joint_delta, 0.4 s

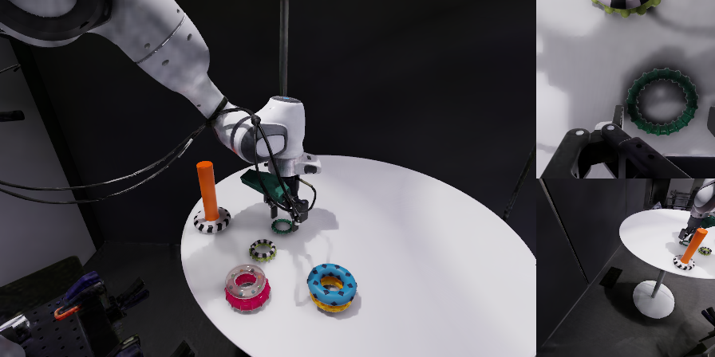R joints 2 39 -8 -103 9 142 -11, 646 -71 11, -1 0 -100, 0 100 0, 77. Camera 190 -492 494, 60 64 -48, 72 -69 -2

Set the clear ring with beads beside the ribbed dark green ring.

R501495499494500501498499
